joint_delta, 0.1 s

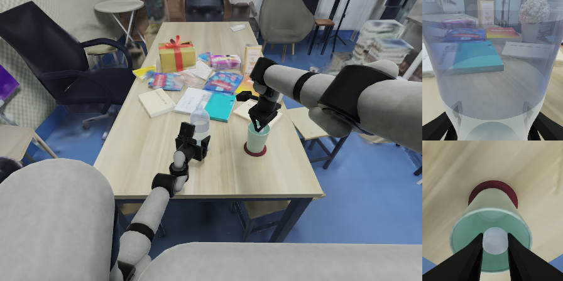R joints -60 -6 -43 -30 -8 59 -54, 622 -109 109, 5 2 -100, 73 -68 2, 25. L joints 6 15 -11 -89 9 -8 -17, 618 103 68, 89 -45 -9, -45 -89 1, 60. Torso joints 604. Base. Camera 63 60 608, 70 1 -71, 1 -100 0

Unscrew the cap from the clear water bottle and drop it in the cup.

R515491530503459497495489 L496501499507494490493490 B500500500
